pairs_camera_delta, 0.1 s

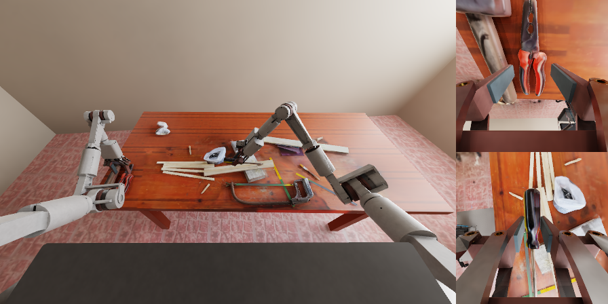R 33 41 731, -46 53 71, 12 -76 64, 25. L -568 107 833, 1 80 61, 100 -4 4, 60. Base. Camera 768, 0 -64 -77

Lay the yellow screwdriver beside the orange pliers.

R: position x=-3 y=+1 z=-2 rotation rx=+0.1 ry=-0.2 rz=-1.0 grip=-25 | L: position x=+0 y=+0 z=+0 rotation rx=+0.0 ry=+0.1 rz=+0.0 grip=-1 | base forward=+0 left=+0 turn_left=+0.1
